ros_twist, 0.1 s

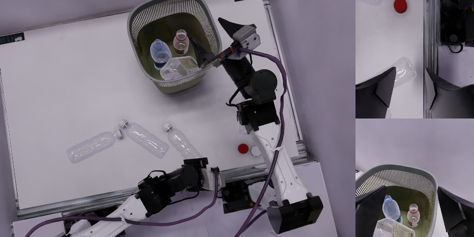R 485 -205 393, 91 40 15, 40 -91 -1, 84. L 114 -140 140, -1 -77 -63, -100 1 0, 50. Camera 226 -78 1030, 9 -1 -100, -20 -98 0

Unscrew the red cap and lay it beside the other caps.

right_twist: {linear: {x: 0.001, y: 0.001, z: -0.004}, angular: {x: 0.00, y: 0.00, z: 0.00}}
right_gripper: {position: 0.085}
left_twist: {linear: {x: -0.011, y: 0.016, z: 0.049}, angular: {x: -0.27, y: -0.01, z: 0.00}}
left_gripper: {position: 0.051}
